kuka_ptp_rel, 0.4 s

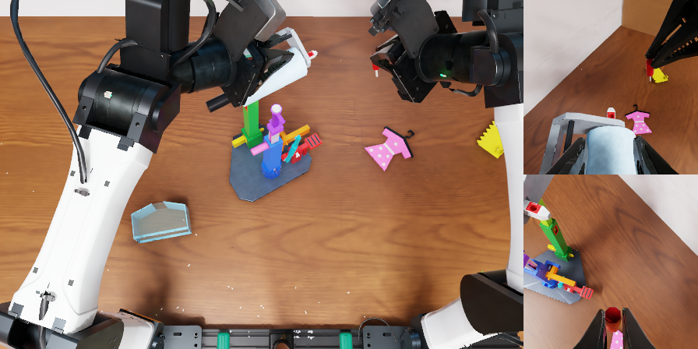R joints 9 99 122 -75 -23 -37, 394 -132 376, 51 46 -73, 76 -64 12, 9. L joints -19 91 102 -42 38 17, 378 15 415, 46 -79 -40, -86 -51 1, 27. Camera 29 36 909, 33 0 -94, 0 -100 0

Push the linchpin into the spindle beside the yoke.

R: PTP_REL {A1 5.98, A2 -1.61, A3 -1.71, A4 10.44, A5 2.05, A6 10.74}
R: GRIP(0.0)
L: PTP_REL {A1 0.07, A2 0.18, A3 0.49, A4 -0.50, A5 0.04, A6 0.11}
L: GRIP(27.1)
